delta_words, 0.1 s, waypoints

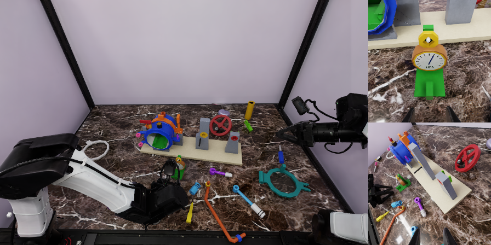R 311 417 429, -75 47 47, 65 38 66, 24. L -54 604 372, 24 49 84, 96 -1 -27, 35. Camera 634, -1 65 76, 100 2 0

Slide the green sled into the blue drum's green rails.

R left 1 tipaway 0 open 1 L right 6 down 8 away 18 tipnear 1 tipleft 1 close 1
